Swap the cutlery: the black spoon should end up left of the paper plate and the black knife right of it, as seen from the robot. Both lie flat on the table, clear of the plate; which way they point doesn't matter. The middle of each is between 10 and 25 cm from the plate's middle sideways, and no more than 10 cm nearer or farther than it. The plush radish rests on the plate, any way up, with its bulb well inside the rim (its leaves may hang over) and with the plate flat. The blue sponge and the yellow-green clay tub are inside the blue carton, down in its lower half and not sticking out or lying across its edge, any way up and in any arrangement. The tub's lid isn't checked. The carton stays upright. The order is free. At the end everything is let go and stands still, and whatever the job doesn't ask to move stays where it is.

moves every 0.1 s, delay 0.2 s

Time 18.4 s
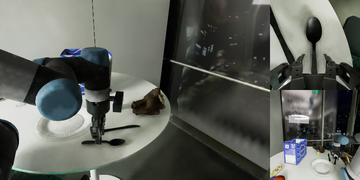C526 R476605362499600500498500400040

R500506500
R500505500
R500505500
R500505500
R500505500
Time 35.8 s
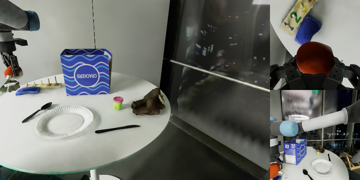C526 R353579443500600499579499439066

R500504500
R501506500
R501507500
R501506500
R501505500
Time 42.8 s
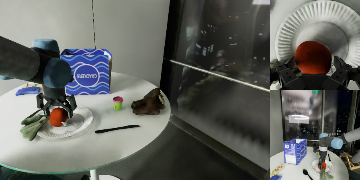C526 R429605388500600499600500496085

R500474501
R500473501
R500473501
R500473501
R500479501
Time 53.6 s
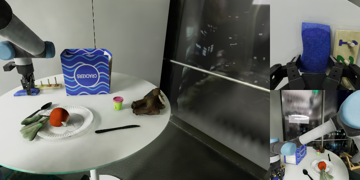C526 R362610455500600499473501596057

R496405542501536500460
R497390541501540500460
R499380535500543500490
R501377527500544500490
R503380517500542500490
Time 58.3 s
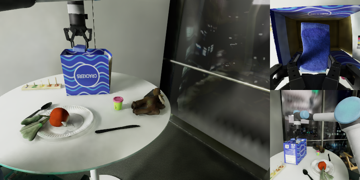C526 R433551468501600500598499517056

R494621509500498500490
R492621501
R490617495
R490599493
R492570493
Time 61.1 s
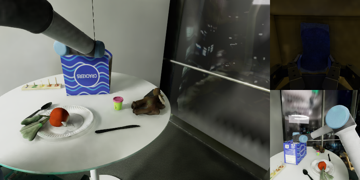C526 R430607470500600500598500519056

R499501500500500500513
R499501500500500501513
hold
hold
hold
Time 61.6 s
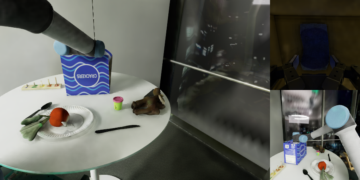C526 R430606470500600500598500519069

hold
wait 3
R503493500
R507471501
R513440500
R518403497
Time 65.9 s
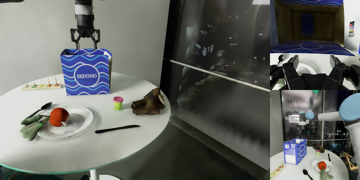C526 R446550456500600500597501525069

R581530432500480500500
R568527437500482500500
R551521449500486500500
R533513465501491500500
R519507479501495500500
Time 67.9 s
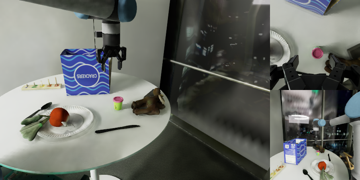C526 R480567430500600501585500553069

R521566477499488500500
R512542484499492500500
R506524491499496500500
R503513495
R502508498
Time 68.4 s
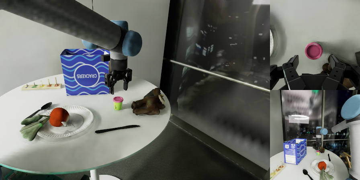C526 R488590423500600500576500565069

R501505499
R501504499
R500503499
hold
hold
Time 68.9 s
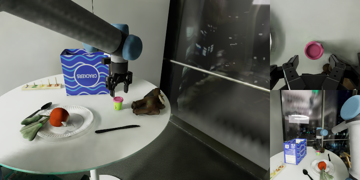C526 R488592422500600500575500566069

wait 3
R498504502
R496510504
R495515506
R494516506
R495517505
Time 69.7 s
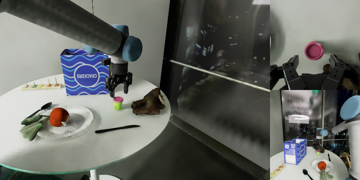C526 R488593422500600499575500566069

R496518504
R497518503
R498517502
R499516501
R499515501
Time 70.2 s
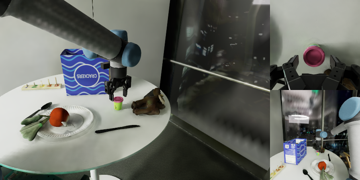C526 R487598423500600499575500566069

R499514501
R499513501
R499511501
R499510501
R499509501
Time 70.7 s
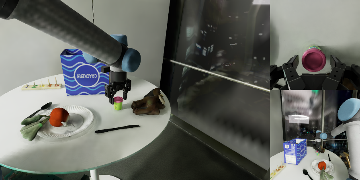C526 R487603423500600499575500566069

R499508500
R499508500
R499507500
R499506501
R499506501
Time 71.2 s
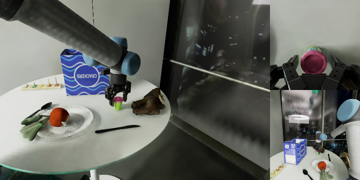C526 R487605423500600499575500566069

R499505501
R499505501
R499505501
R499505500
R499505500
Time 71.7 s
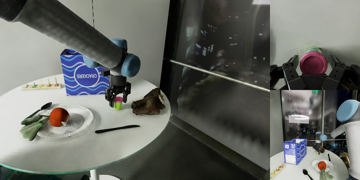C526 R487607423500600499575500566069

R499505500
R499504501
R499504501
R499504501
R499504501
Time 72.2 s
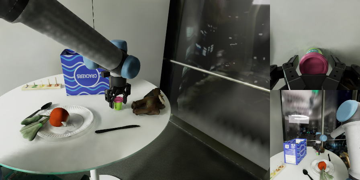C526 R487608423500600499575500566069

R499503501
R499502500
hold
hold
R499500501500500500460
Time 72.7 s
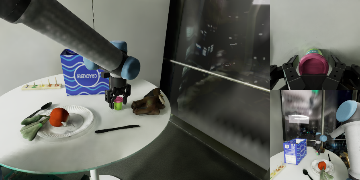C526 R487609423500600499575500566069

R499500501500500500460
R499500501500500500460
hold
R500499500500500500460
R500499500500500500460
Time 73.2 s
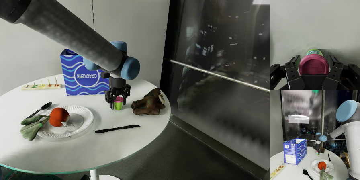C526 R487609423500600499575500566054

R501499500500500500460
R501499500500500500460
R500493503500501500460
R499475512500503500490
R496449524501506500490
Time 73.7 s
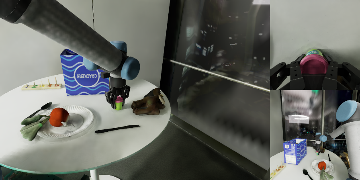C526 R487609423500600499575500566041

R491418536501510500490
R482388542501513500490
R483404534501511500490
R475388532501513500490
R467380525501513500490
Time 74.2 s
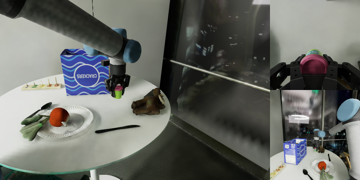C526 R485593431500600499580501560041

R471402518500511500490
R466398512500511500490
R465406506500510499490
R470420502501508499490
R477441500501506499490
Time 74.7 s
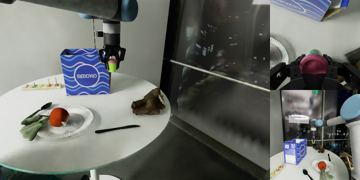C526 R477563438499600499587501550041

R486462499501504499490
R492478499
R496488499
R498493499
R499495499
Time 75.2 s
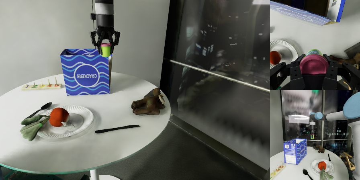C526 R471547439500600499589501545041

R500496499
R500497500
hold
hold
hold
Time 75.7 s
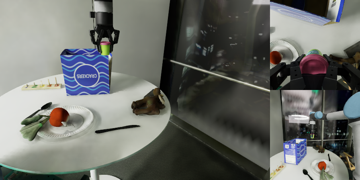C526 R470545439500600500590500544041

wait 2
R497501504
R488500514500504501490
R475500529500508501490
R460500544500512501490
R446501557500516500490
R435502563499518500490
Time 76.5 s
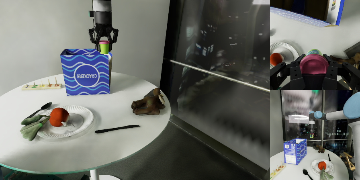C526 R468544442500600500591500542041

R429504563499518500490
R432505556499517500490
R444505543499513501490
R462505529500509501490
R477505517500505501490
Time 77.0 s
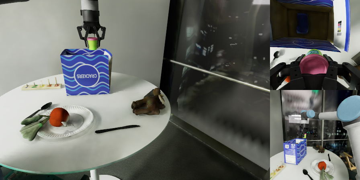C526 R450544459500600500597499526041

R488504509
R494504505
R498504503
R499504502
R500503502
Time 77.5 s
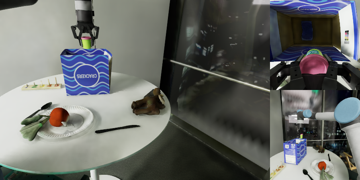C526 R442544464500600500598500520041

R500502501
hold
hold
hold
hold
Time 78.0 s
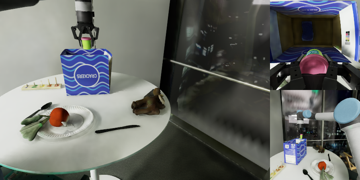C526 R442545465500600500598500520041

hold
R501508503
R504530511
R507562520
R509598526
R509628528
R507608521
R505618515
R503619508
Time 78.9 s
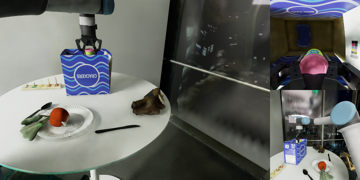C526 R444565471500600501598500520041

R501615502
R499597499
R499568497
R499542496
R499523497
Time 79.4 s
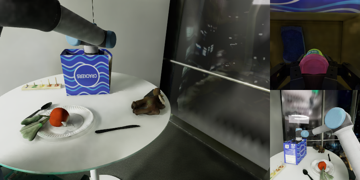C526 R445598474500600501598500520041

R499512497
R499507498
R499504498
R499503498
R499502499
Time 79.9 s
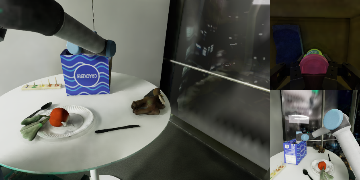C526 R445606474500600501598500520041

hold
hold
hold
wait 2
R501499500500500500520
R501499500500500500520
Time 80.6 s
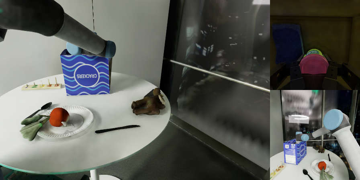C526 R445606473500600500598500520041

R501499500500500500520
R501499500500500499520
R501499500500500499520
R501499500500500500507
hold
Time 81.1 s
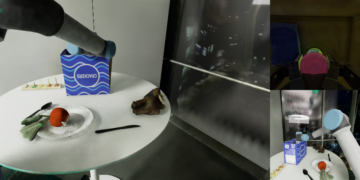C526 R445606473500600500598500520057

hold
R499491502
R499470504
R498440506
R495405505
R491376500
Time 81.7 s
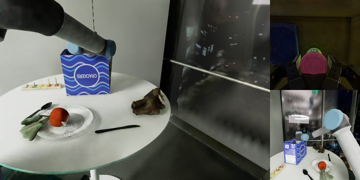C526 R445604474500600500598500520060

R491394498
R488384490
R486383482
R485386477
R486403478
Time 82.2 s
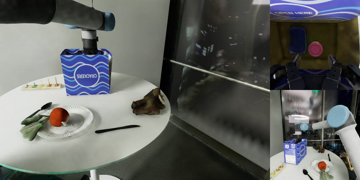C526 R443574474500600499598500520060

R489431482
R492457488
R495476493
R497488496
R498493498
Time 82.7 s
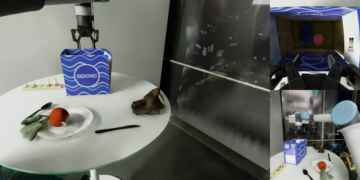C526 R440549469500600499598500520060

R498496499
R499498500
hold
hold
hold
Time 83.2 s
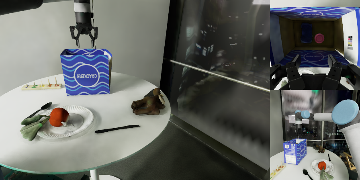C526 R440547468500600500598500520060

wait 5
R500502500
R484502501501500499500
R445502502504500500500
R395501499508500500500
R352500491512499502500
R372499490511499502500
R367498482511499503500
R390498480509499503500
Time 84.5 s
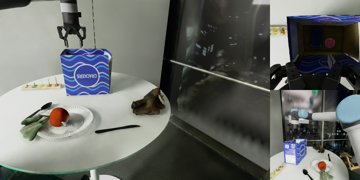C526 R419547469500600505598499520060

R420498483507500502500
R448498487505500502500
R472498492503500501500
R486498495
R494498497
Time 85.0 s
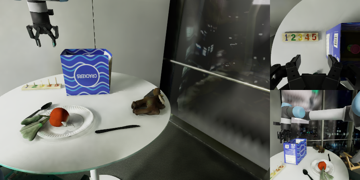C526 R390547465497599514598500521060

R497498498
R499498499
hold
hold
hold
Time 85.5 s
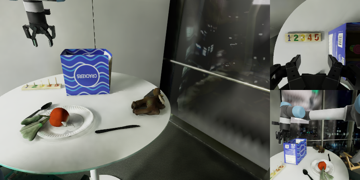C526 R387547464497599515598500521060

R499506502
R493525506
R485551511501500500500
R476582514
R468609512502500501500
R463628506503500501500
R470604502
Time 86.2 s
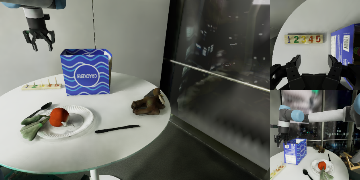C526 R384556466497599516598500521060

R470606494
R471601487502500500500
R473595482
R478579482
R485556486
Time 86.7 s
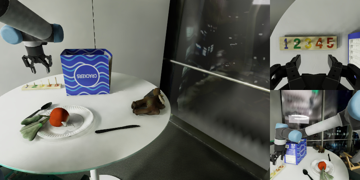C526 R374588466496598519598500521060

R492536491
R496521495
R499513497
R500508499
R500506499
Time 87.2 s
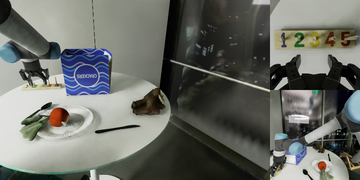C526 R370603462496598520598500521060

R501503500
hold
hold
hold
hold
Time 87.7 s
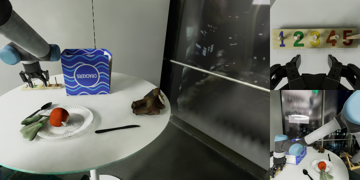C526 R369605462496598520598500521060

hold
R500498501
R500498501
R500498501
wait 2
R500503501
R500506501
R499508502
R499511502
R499513501
R499514501
R499513500
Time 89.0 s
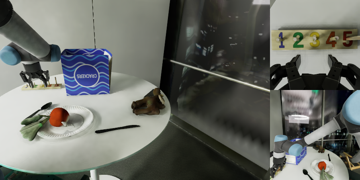C526 R370606463496598520598500521060

R499512501
R499511502
R499510503
R499508503
R498506504
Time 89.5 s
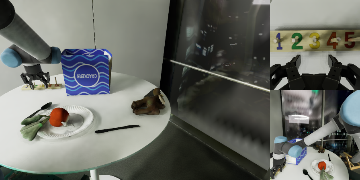C526 R369608464496598520598500521060

R498505504
R498504504
R498503504
R498503504
R498503503
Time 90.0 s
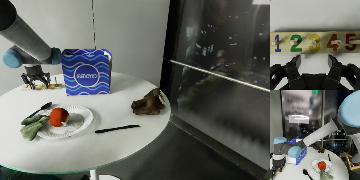C526 R369609465496598520598500521060

R498503503
R498503503
R498503503
R498503503
R498503503
